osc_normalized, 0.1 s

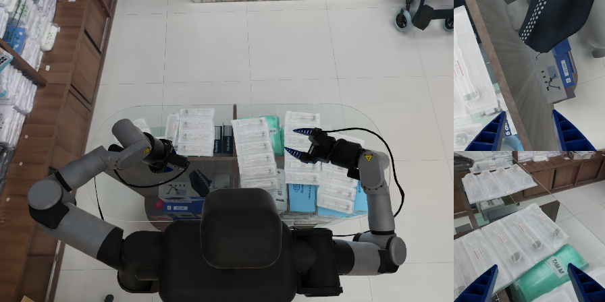R 395 -244 126, 45 76 -47, 87 -48 5, 69. L 338 204 72, 2 -25 -97, -94 32 -10, 45. Camera 14 -9 1178, 31 0 -95, -2 -100 -1

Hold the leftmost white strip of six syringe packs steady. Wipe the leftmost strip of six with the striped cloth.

[-0.020, 0.039, -0.046, -0.021, 0.020, 0.109, -0.21, -0.052, -0.074, 0.003, 0.050, 0.002, -0.087, 0.10]
